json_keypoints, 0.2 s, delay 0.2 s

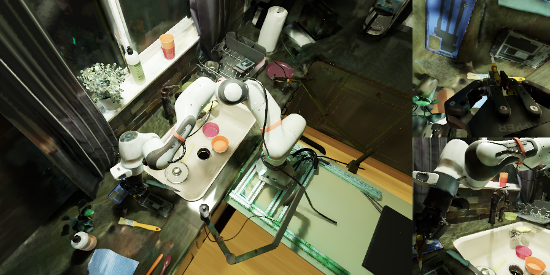R 589 -403 94, 38 19 -91, -50 87 -3, 19. Camera 652 64 1182, -41 -32 -85, -62 79 0
{"arm": {"points": [544.1, -425.1, 203.0, 599.1, -419.7, 94.7, 579.8, -386.0, 93.6]}}

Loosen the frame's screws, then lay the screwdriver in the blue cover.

{"arm": {"points": [553.2, -445.8, 194.4, 591.7, -412.8, 85.2, 575.9, -400.5, 85.2]}}
